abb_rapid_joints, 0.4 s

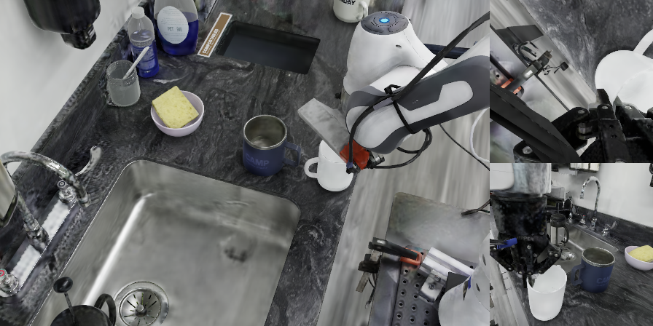R joints -36 -21 5 -164 2 142 95, 297 -181 82, 0 1 -100, 77 -63 -1, 6. Camera 287 509 942, 19 -58 -79, -95 -31 0
MoveAbsJ [-35.8,-20.5,4.9,-163.8,2.2,142.2,94.8], vmax, fine, tool0;
g_MoveTo 5.6;

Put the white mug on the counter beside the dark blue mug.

MoveAbsJ [-36.3,-17.9,4.9,-161.8,1.8,143.3,95.2], vmax, fine, tool0;
g_MoveTo 37.8;
